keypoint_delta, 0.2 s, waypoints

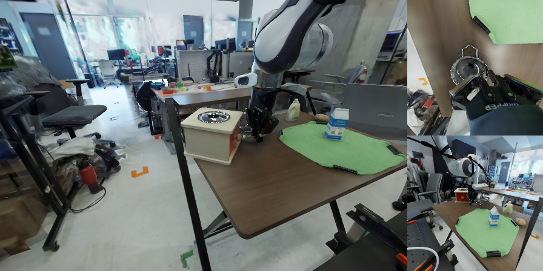R 175 266 496, -2 100 0, 35 0 -94, 26. Camera 288, -1 46 89, 100 3 0

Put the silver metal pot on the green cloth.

R500501501513501476494500525
